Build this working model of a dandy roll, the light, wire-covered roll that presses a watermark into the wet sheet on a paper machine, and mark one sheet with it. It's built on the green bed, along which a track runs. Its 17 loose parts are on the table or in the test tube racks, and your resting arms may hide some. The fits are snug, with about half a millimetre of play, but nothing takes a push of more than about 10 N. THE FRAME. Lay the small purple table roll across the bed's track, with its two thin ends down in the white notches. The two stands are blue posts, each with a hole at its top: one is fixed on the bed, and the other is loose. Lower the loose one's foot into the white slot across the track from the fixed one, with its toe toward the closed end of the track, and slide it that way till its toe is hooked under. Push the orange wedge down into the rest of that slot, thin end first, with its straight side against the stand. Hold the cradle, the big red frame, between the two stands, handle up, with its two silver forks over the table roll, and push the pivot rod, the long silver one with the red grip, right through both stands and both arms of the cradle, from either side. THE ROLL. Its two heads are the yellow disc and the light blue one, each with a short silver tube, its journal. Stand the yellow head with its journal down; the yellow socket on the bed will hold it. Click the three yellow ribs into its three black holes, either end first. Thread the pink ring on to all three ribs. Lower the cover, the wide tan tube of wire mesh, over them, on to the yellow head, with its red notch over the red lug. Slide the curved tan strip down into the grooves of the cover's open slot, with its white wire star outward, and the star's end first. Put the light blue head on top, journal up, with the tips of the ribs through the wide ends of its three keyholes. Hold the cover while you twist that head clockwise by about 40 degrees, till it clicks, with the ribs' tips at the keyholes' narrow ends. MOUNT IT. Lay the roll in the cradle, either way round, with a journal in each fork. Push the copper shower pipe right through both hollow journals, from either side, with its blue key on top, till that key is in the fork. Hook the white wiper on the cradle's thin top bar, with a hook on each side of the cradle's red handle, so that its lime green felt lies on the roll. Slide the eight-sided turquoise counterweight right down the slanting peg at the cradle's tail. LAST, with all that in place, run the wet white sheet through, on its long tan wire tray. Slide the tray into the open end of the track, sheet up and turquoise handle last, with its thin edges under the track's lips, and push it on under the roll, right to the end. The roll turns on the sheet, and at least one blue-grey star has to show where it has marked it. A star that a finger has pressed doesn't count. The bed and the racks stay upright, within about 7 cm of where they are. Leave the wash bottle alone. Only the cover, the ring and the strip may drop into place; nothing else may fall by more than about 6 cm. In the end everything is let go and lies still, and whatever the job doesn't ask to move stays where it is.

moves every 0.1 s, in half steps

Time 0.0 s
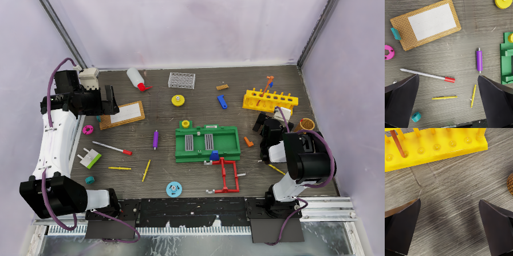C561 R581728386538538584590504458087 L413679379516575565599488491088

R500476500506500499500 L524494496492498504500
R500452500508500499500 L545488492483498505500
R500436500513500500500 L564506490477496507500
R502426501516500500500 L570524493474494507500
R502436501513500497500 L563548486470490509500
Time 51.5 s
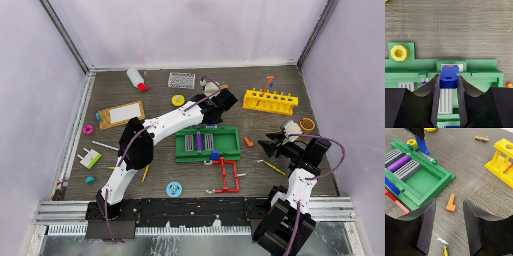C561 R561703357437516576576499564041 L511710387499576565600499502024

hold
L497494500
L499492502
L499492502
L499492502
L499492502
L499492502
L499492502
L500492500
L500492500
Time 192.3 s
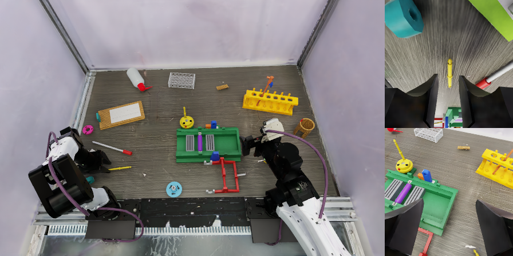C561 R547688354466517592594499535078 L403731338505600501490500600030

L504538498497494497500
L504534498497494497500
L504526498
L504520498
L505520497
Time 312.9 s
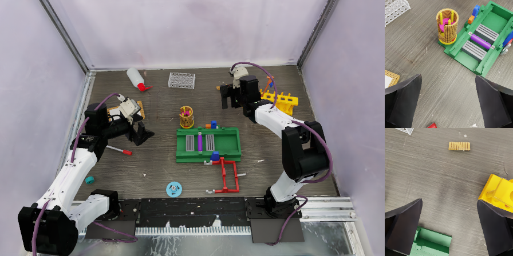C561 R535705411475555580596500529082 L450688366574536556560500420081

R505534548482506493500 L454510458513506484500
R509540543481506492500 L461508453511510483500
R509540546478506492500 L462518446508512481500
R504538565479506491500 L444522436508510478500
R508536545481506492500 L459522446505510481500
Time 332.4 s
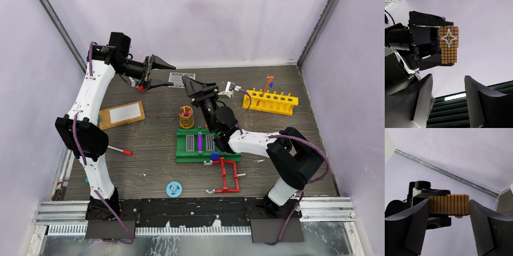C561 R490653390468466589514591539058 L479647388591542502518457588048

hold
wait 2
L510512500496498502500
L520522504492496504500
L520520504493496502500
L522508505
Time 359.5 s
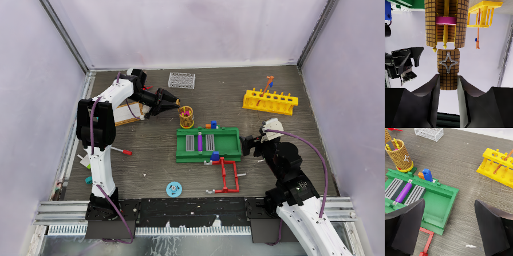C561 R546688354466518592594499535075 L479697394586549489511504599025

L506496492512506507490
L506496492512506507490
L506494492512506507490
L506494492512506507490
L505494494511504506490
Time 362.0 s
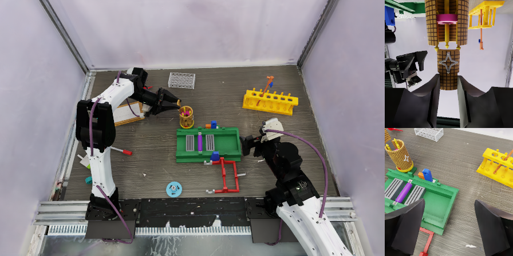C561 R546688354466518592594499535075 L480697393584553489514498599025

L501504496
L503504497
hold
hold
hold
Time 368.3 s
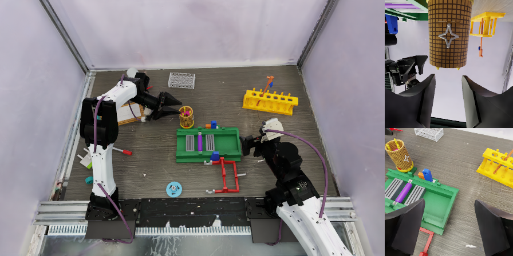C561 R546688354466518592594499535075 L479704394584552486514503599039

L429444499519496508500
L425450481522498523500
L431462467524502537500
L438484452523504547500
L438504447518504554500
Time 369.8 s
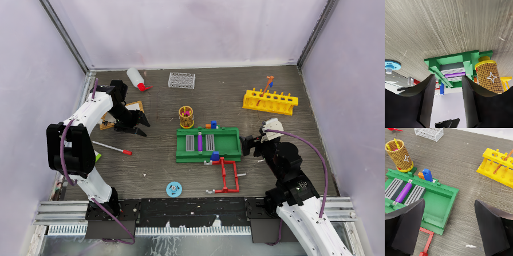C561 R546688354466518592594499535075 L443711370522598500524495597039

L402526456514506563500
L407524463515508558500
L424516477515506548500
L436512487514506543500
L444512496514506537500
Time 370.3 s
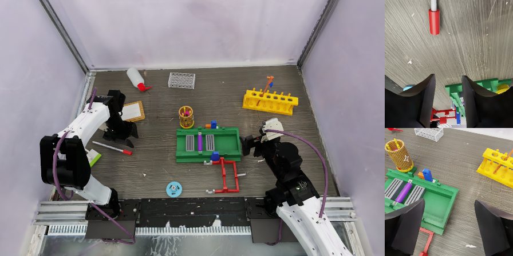C561 R546688354466518592594499535075 L430716361496600501528500596039

L450512495514506534500
L456510498512506530500
L465502502513504526500
L471502507514504521500
L475504508512504517500
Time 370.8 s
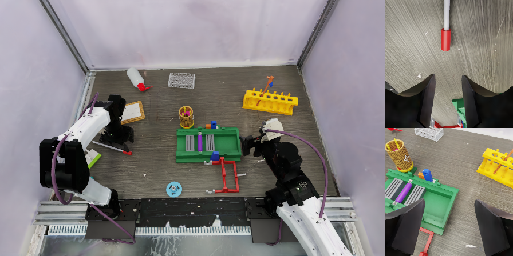C561 R546688354466518592594499535075 L425719358485599502530503595039

L475506508512504517500
L477506510513504516500
L477506510513502516500
L478502511511502514500
L480496515513502513500
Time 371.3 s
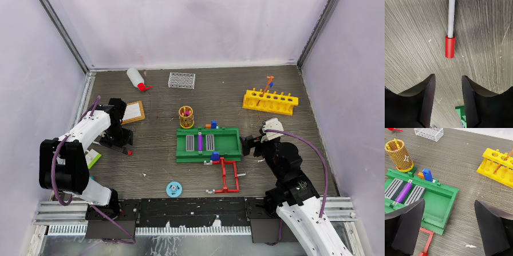C561 R546688354466518592594499535075 L423722357482598502531504595039

L485492516511502512500
L486492514510500510500
L486492511510500510500
L486492511510500510500
L488492511508500509500
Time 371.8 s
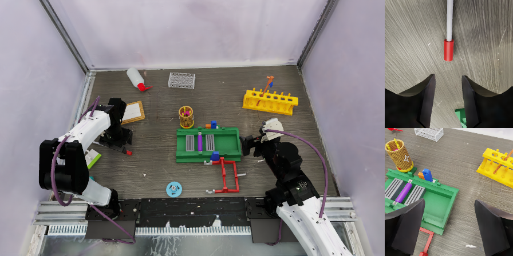C561 R546688354466518592594499535075 L422722358479598504531502595039

L492492509508500506500
L496496505
hold
hold
L503502497
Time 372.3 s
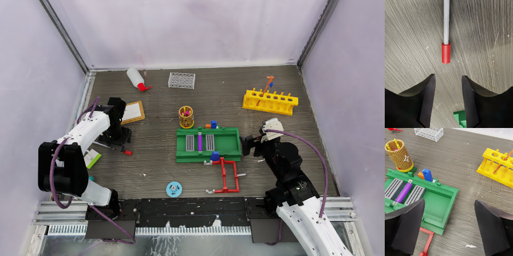C561 R546688354466518592594499535075 L421721359476597507532500595039

L503502497
hold
hold
hold
R491504492493490489479 L498514499
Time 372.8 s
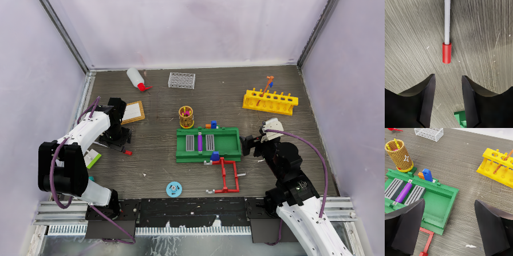C561 R546688354466518592594499535072 L421721359476597507532501595039

R483506483488480480479 L497530497
R476510475480470471484 L494542495
R473510470476464465500 L491546498
R471516466475460461500 L491542505
R471522463473460460500 L492538509
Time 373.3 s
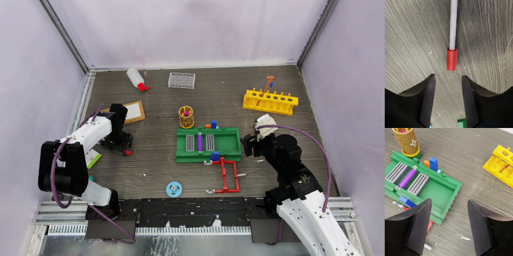C561 R543688352457532584587490548054 L421728357477597508532500595039

R469524459473458460500 L491536511
R468524456473458460500 L490540510
R471524456473458460500 L489542507
R476524457473458460500 L488542506
R478524457473460460500 L491532505
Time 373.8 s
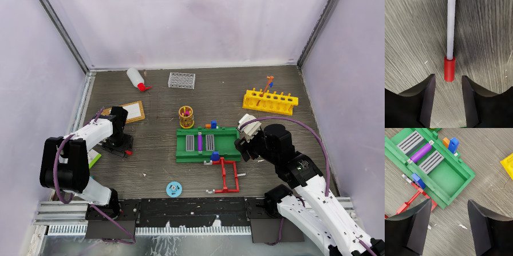C561 R538690347449554567570481569054 L420733358477597509532499595039

R480524455475460461500 L492522504
R478522454475460461500 L495514503
R481522454475460461500 L494512501
R484520456475462461500 L494514498493500499500
R488522457474462459500 L495512496493500499500
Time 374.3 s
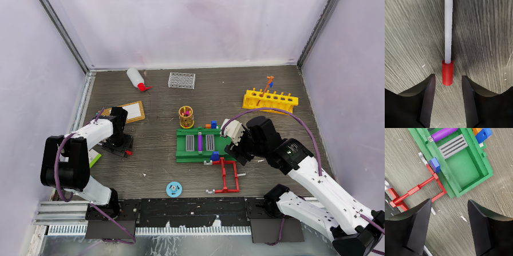C561 R532694341449573545548481586054 L419734359476597509532499595039

R488522457474464459500 L495510496
R491524457476464457500 L497504500
R494524457477464458500
R496522458477464458500
R496524458476464460500 L503498503
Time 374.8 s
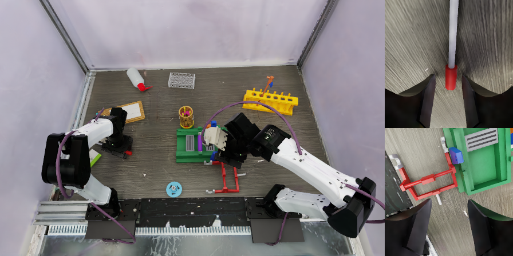C561 R527698336459589523524486596054 L419735358476597506532502595039

R496526458476462460500 L505498504
R498528458477464461500 L505498504
R502528460479468465500 L503498503
R505522465483474471500 L502498504
R509514474488482477500 L502498504
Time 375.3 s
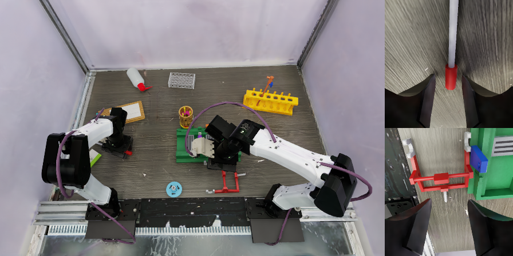C561 R523703332473596506504495600054 L419736358477597506532502595039

R510510478490486481500 L502498504
R511508480493488484500 L502498504
R511512483493488484500
R511514483493490487500
R511514483493490487500
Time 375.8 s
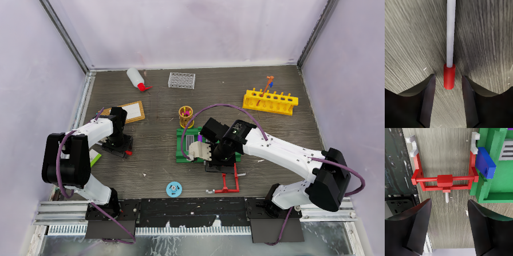C561 R522706331478597502499498600054 L419735358477597507532501595039

R511510483494492488500
R513508484494492488500
R513506487495494491500
R514504489495494491500
R514504489496494492500
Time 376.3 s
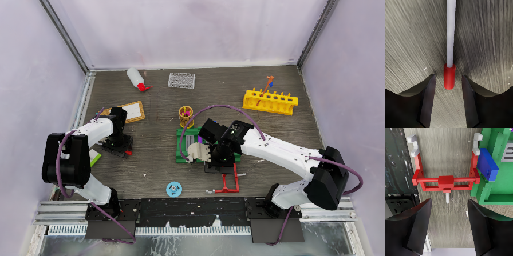C561 R522707330479598501498499600054 L419735358477597507532501595039

R514504489496496492500
R513502487496496492500
R513502487496498492500
R510502490496498492500
R508500496
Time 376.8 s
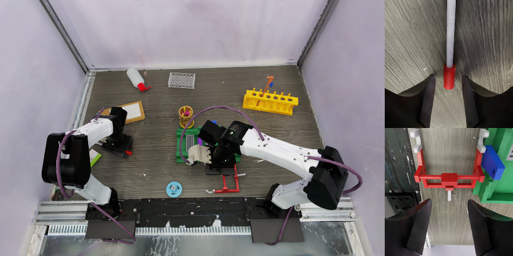C561 R523707329482598499496500600054 L419735358477597507532501595039

R504500498
hold
R497496503
R496496502
R496496502
R496496502
R496496502
R496498502
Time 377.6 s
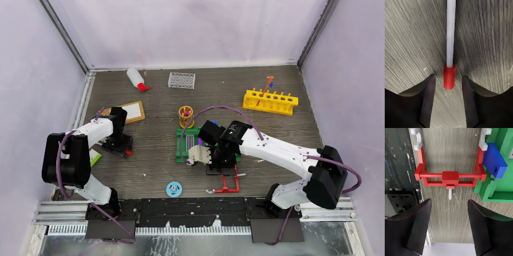C561 R524707329483599498496501600054 L419735358477597507532501595039

hold
L498500499500500500467
L498500499500500500467
L498500499500500500476
L500500500500500500491
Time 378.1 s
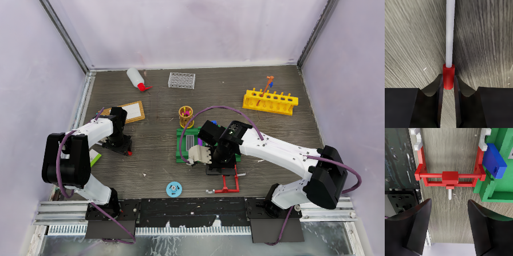C561 R524707329483599498495501600054 L419735358477597507532501595016

L501500498500500500491
L501500498500500500491
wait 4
R500514500
R500530500
R501544498
R507556495
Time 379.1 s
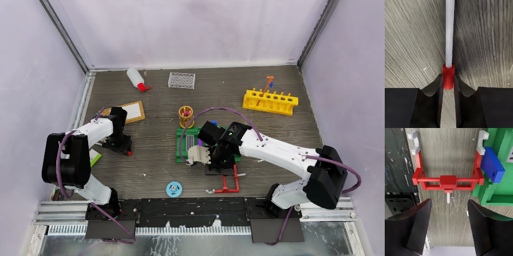C561 R523710329482598499495500600054 L419735358477597507532501595016

R508546493
R504540495
R500538497
R504534495
R505536494497502495500
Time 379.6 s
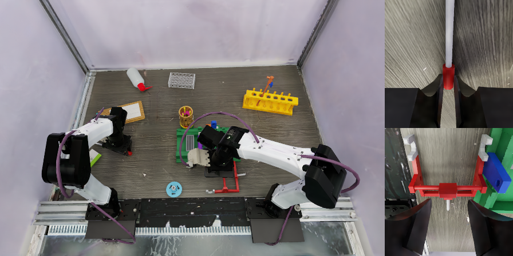C561 R522714329481598500495499600054 L419735358477597507532501595016

R508534493
R508536493497502495500
R509538492497502495500
R509536492497502495500
R509536492497502495500
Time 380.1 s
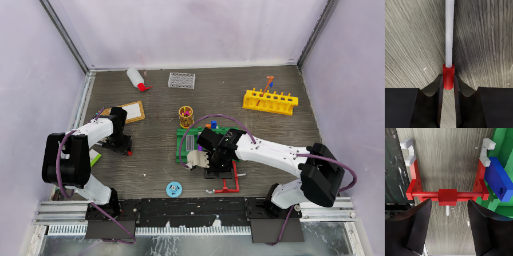C561 R522718329481598500495499600054 L419735358477597507532501595016

R509530492497502495500
R511526493497504495500
R512522492497504495500
R515520491497504495500
R516518490497502495500
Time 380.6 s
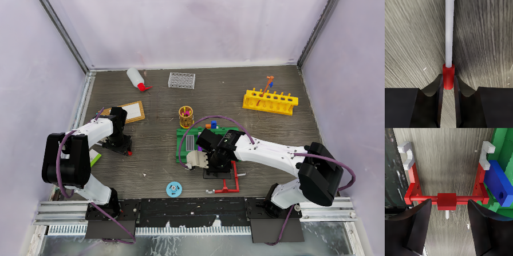C561 R521719329481598500495499600054 L419735358477597507532501595016

R516518490497502495500
R513514493497502495500
R507508495
hold
R501502498498500499462
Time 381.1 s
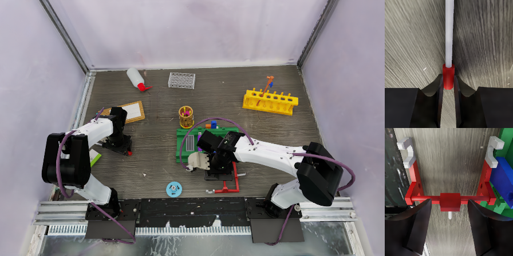C561 R523721328483598499496500600049 L419735358477597507532501595016

R501502498498500499462
R500500500500500500472
R501500498500500500487
R501500498498500499487
R501500498498500499487
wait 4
R501478498500500503490 L500476500508506499490
R501456498502500507490 L499452502516510500490
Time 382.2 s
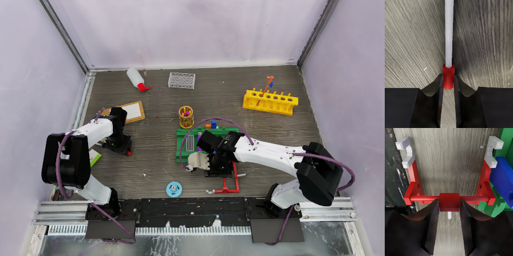C561 R523721328483599499496500600030 L419735358477597508532500595015

R500434497505502509490 L483422489521516499490
R496414499509502515490 L469402478524522499490
R506402489510502519490 L489418466523530498490
R520402475509502518490 L517440460521538496490
R545408467507502511490 L553470463515542494490
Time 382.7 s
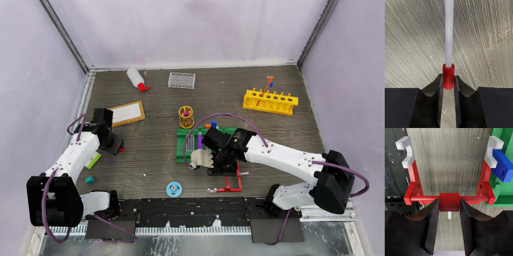C561 R525710326478598502497497600030 L417719355480593530542480589015

R558412467503502505490 L573486474516544493490
R560418474 L572490484515538491490
R546424507 L575490486519534490490
R533426539502500501490 L580486493523530488490
R521430560502498501490 L583484496524528486490
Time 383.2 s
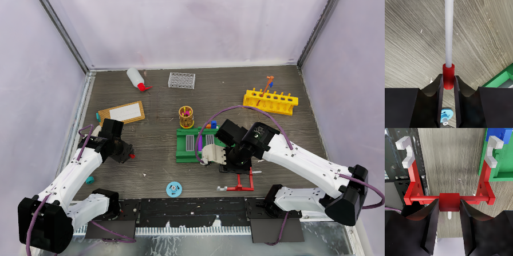C561 R534697326479598503502497600030 L430717349493591542560471574015

R500444572502492501490 L588484494525526482490
R486458574502488501490 L590482493525524482490
R477464576502488501490 L593484490524522480490
R467470582502490504490 L594480486525520479490
R462474582503490505490 L589480485525518479490
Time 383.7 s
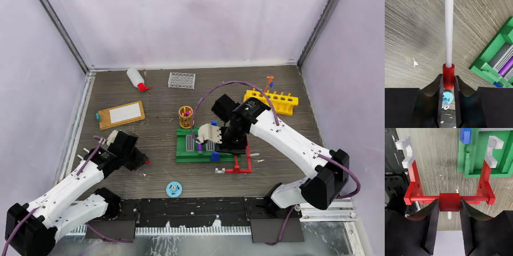C561 R531692341482598501501499600030 L446717342511586550570457557015

R459478583505492507490 L588478484525516479490
R470480556505492507490 L564478498519508482490
R467484556507494508490 L565478496519506482490
R462486559505494509490 L567478490518506481490
R452488575507496511490 L583478474520514478490
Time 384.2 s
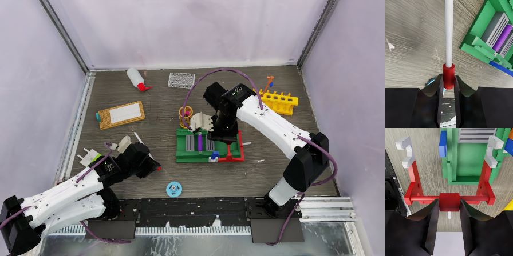C561 R525693352483599500499500600030 L459716335525580554572447545015

R461490561505496509490 L568476486518510481490
R463492552507496508490 L564476488518506478490
R462490547508496509490 L568474483519506477490
R456488554510496510490 L580474467519512474490
R466490545508496509490 L567474477515508479490
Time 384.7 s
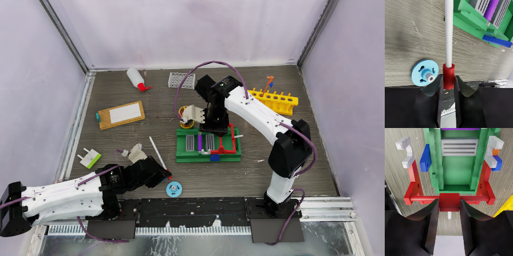C561 R519696361484599499499501600030 L470715326540574554572438532015

R473492537508498509490 L566472482515506476490
R479494529508498509490 L569474476513506474490
R477496528510496510490 L581476457514514473490
R480492528510498510490 L565476470510510478490
R484486523510498510490 L567472472510508475490
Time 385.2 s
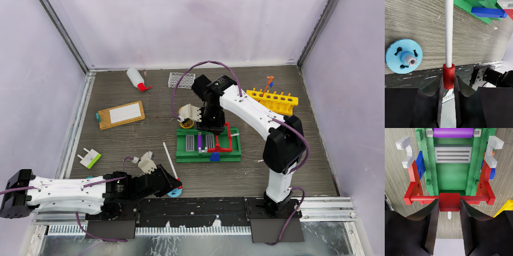C561 R516699364484599499499500600030 L480714318552567552568430522015

R488482518508498509490 L568470467510508472490
R490480515508498509490 L580472449511514470490
R490480515508498509490 L564476462509510476490
R490480515508498509490 L566472463507510472490
R490480512507498508490 L567468459508510468490
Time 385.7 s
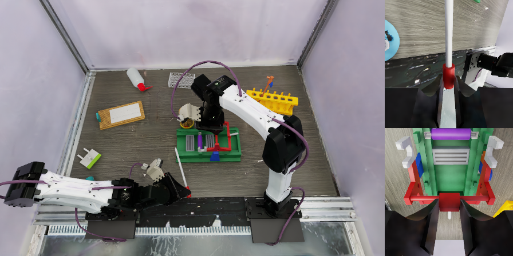C561 R516699365483598501499499600030 L489713309564560548563423514015

R491482511507496508490 L576470441506516467490
R495488506503498505490 L581472432505520463490
R499494502 L585468433503522458490
R501494498 L581466442502520460490
R503494500 L590470449501524457490
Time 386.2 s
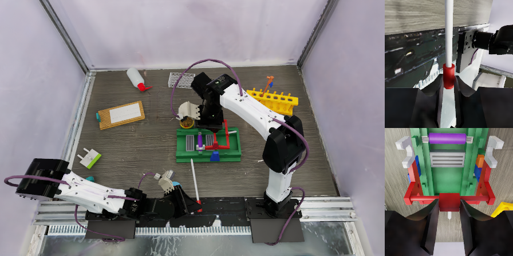C561 R514698366480598502497498600030 L500716297577551539554416505016

R503494500 L598474456500528456490
R503494500 L587476462500526459490
R501494498 L578474483499524463490
R501496498 L568460501499516463490
R501496498 L561462514500514469490
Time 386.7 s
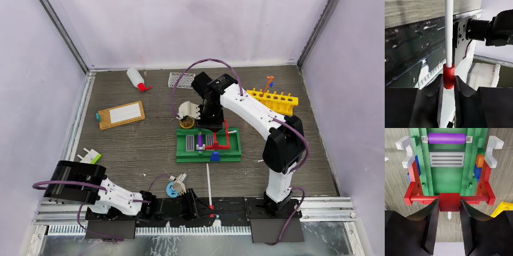C561 R515698366480598502498497600030 L510720295585543530545411502016

R501496498 L552472512500512474490
R501496498 L543470504502512478490
L539468503504510480490
L536464503504510480490
L535466508504508483490
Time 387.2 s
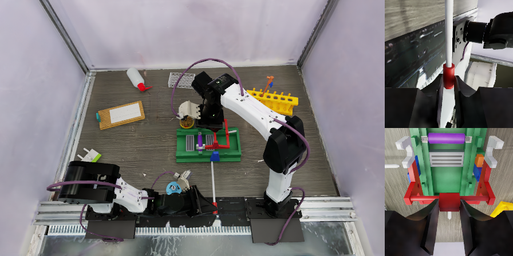C561 R515697366480598503498497600030 L513721297588540527541409501016

L534470512503506484490
L534472512504506485490
L535472511504506485490
L535468505505506484490
L533464501505506484490
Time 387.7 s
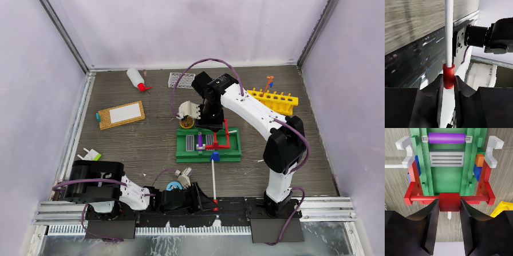C561 R515697366480598502498497600030 L514722300588540526541409502016

L531462497505506484490
L530464498505504484490
L530464498504504485490
L530464498504504485490
L527468499503504487490
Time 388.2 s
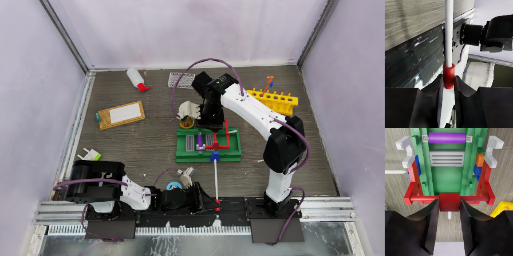C561 R515697366480598502498497600030 L516720299589537525538408500016

L517478501503502490490
L507492501
hold
hold
hold
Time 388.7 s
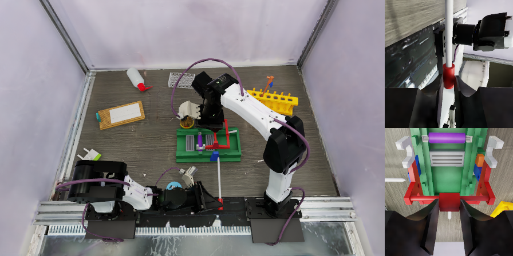C561 R515697366480598502498497600030 L518718300591533525535406499016

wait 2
R498506496498500499490
R498512493497500497490
R499512494
R501512496
R501510496
R501512496
R501512496
R501512496
R501510496
R501510496
R501510496
R501510496
R501510496
R500508497
R498506499
